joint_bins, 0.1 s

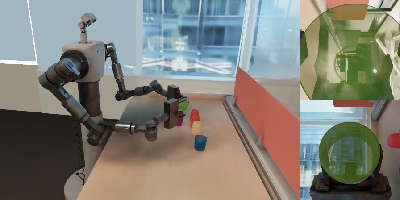R joints 124 -100 -69 -66 68 70 5, 641 -96 250, 58 81 0, 1 -1 -100, 94. L joints -106 -101 117 -91 -54 33 -39, 650 -9 248, 57 -82 0, 0 0 100, 76. Camera 568 -1498 808, -9 93 -34, 100 10 0

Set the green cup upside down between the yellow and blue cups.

127 129 121 127 131 123 131 254 127 129 132 128 131 125 124 163
